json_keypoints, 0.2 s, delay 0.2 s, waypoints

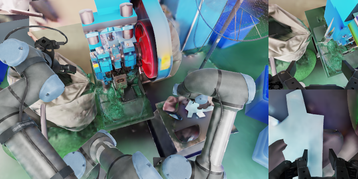R 548 -491 -116, 0 0 -100, 52 86 0, 44. L 370 288 463, 48 -2 -88, 0 -100 3, 88. Camera -96 -47 1053, 54 1 -84, 2 -100 0
{"right": {"points": [548.0, -491.4, 3.9, 531.5, -518.2, -116.2, 564.5, -463.4, -116.0]}, "left": {"points": [313.1, 290.8, 568.5, 370.8, 234.7, 464.5, 370.2, 342.2, 461.8]}}

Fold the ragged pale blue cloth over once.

{"right": {"points": [548.4, -490.3, -2.5, 531.8, -517.4, -122.6, 564.4, -462.1, -122.5]}}
